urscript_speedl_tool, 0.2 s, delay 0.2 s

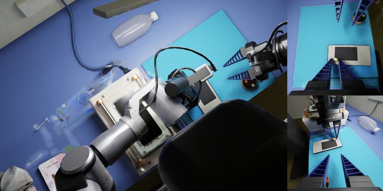R 264 1095 243, -80 54 -25, -30 0 95, 40. L 156 1134 208, 43 84 33, 56 4 -83, 24. Camera 1162, 0 99 15, 100 0 0

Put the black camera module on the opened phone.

speedl(in_tool([0.000, 0.000, 0.000, 0.00, 0.00, 0.00]), a=5) # right
rq_move(157) # right
speedl(in_tool([0.041, -0.007, -0.183, 0.00, -0.06, -0.07]), a=5) # left
rq_move(194) # left
